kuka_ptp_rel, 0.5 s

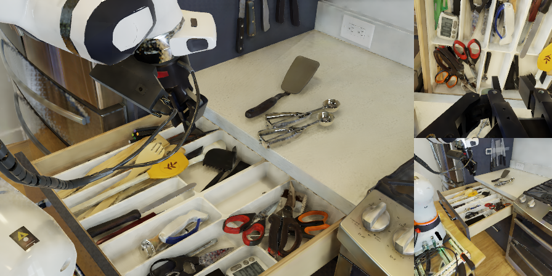R joints 3 -45 5 -161 4 133 4, 373 55 200, 27 3 -96, -1 100 3, 28. Camera -112 -465 670, 59 56 -58, 69 -73 0

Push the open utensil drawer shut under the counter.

PTP_REL {A1 3.90, A2 1.29, A3 9.29, A4 -2.47, A5 3.12, A6 4.26, A7 10.56}
GRIP(0.1)
